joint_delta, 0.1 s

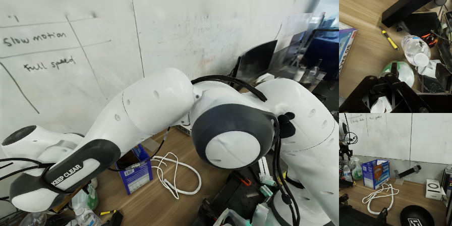R joints 38 47 11 -75 -8 122 27, 512 539 264, -4 2 -100, -38 92 3, 56. Camera 109 394 836, 63 -49 -60, -63 -77 -3

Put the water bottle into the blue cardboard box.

R528560490554475512497501
